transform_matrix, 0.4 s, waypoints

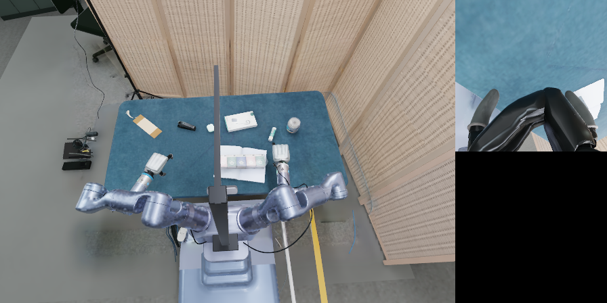R 358 -275 133, 20 21 -96, 96 13 23, 98, tips -33 76 129, -40 163 129, -40 74 83, -54 74 72, -70 70 65. L 312 301 128, 11 -45 -89, 86 -40 31, 78, tips 22 80 128, 35 151 134, 38 78 89, 45 79 65, 59 73 55. Camera -198 -23 1271, 46 1 -89, -1 -100 -1
right matrix: -0.172 0.964 0.201 0.358 0.969 0.129 0.211 -0.275 0.178 0.231 -0.957 0.133; gripper: 0.098; thumb: -0.033 0.076 0.129; index: -0.040 0.163 0.129; middle: -0.040 0.074 0.083; ring: -0.054 0.074 0.072; little: -0.070 0.070 0.065
left matrix: 0.494 0.863 0.108 0.312 0.799 -0.402 -0.447 0.301 -0.342 0.307 -0.888 0.128; gripper: 0.078; thumb: 0.022 0.080 0.128; index: 0.035 0.151 0.134; middle: 0.038 0.078 0.089; ring: 0.045 0.079 0.065; little: 0.059 0.073 0.055

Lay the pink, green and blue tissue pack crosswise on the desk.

right matrix: -0.112 0.985 0.131 0.367 0.986 0.094 0.137 -0.224 0.123 0.144 -0.982 0.120
left matrix: 0.639 0.765 0.078 0.318 0.728 -0.568 -0.384 0.258 -0.250 0.302 -0.920 0.119; gripper: 0.064; thumb: 0.022 0.084 0.126; index: 0.036 0.147 0.135
